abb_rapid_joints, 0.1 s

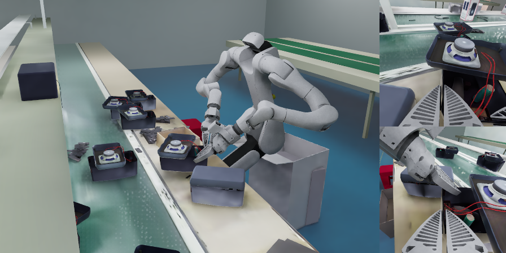R joints -57 -52 -57 -154 50 -53 -25, 306 128 131, 42 70 -58, 89 -46 9, 6. L joints 116 43 -27 -151 -60 55 6, 393 199 120, 66 -36 -66, -39 -91 10, 5. Camera 978 1680 869, -33 -88 -34, -94 35 0
T_ROB_R: MoveAbsJ [-56.6,-52.0,-57.3,-154.1,49.6,-53.1,-24.5], vmax, fine, tool0;
T_ROB_R: g_MoveTo 5.9;
T_ROB_L: MoveAbsJ [116.3,42.5,-27.4,-150.5,-60.3,54.7,6.5], vmax, fine, tool0;
T_ROB_L: g_MoveTo 5.3;

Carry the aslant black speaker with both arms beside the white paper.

T_ROB_R: MoveAbsJ [-57.8,-54.4,-59.7,-153.9,45.6,-50.2,-22.9], vmax, fine, tool0;
T_ROB_R: g_MoveTo 0.0;
T_ROB_L: MoveAbsJ [119.8,41.4,-25.4,-151.0,-56.3,51.3,6.4], vmax, fine, tool0;
T_ROB_L: g_MoveTo 0.0;
